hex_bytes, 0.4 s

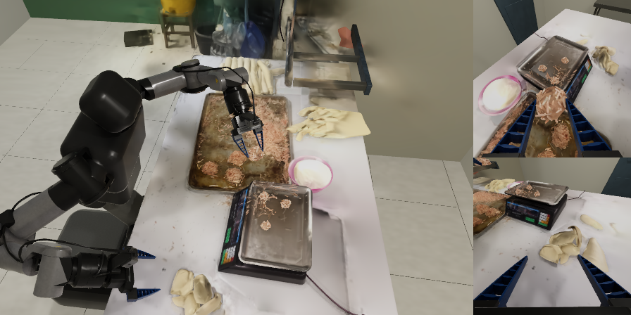R -252 998 407, 78 59 22, 28 -1 -96, 101. L 64 915 830, 34 65 -68, -89 -1 -45, 55. Camera 1155, 0 75 66, 100 0 0

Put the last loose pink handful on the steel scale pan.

800800800800800800000A598EACC88578107C678B
